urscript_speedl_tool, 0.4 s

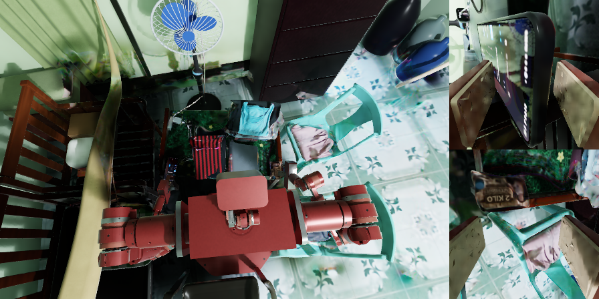R 330 1241 348, 0 88 48, 1 -48 88, 51. L -375 1445 348, 10 47 87, -5 88 -47, 38. Camera 1453, -1 93 36, 100 1 0

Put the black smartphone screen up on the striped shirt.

speedl(in_tool([0.000, 0.000, 0.000, 0.00, 0.00, 0.00]), a=5) # right
rq_move(82) # right
speedl(in_tool([-0.004, -0.008, 0.000, 0.01, -0.01, -0.01]), a=5) # left
rq_move(255) # left
